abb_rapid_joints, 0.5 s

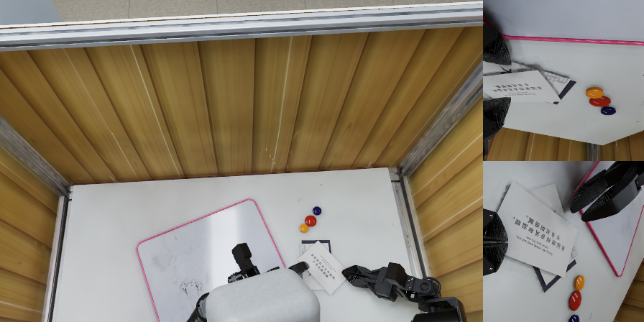R joints 30 -28 -18 -94 0 -10 68, 270 -299 14, 37 70 -60, 88 -47 0, 0. L joints 7 10 -35 -103 91 29 33, 284 -163 40, 32 -75 -58, 24 -53 82, 39. Camera 54 19 1320, 43 -1 -90, -6 -100 -1
T_ROB_R: MoveAbsJ [29.7,-28.0,-18.4,-94.2,0.1,-10.0,68.3], vmax, fine, tool0;
T_ROB_R: g_MoveTo 0.0;
T_ROB_L: MoveAbsJ [7.4,10.2,-35.1,-103.5,91.0,29.3,33.3], vmax, fine, tool0;
T_ROB_L: g_MoveTo 39.1;

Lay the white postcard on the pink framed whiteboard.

T_ROB_R: MoveAbsJ [29.3,-27.9,-18.0,-93.4,0.2,-10.5,68.2], vmax, fine, tool0;
T_ROB_L: MoveAbsJ [3.8,12.5,-40.6,-100.9,93.2,24.3,32.2], vmax, fine, tool0;
T_ROB_L: g_MoveTo 38.3;
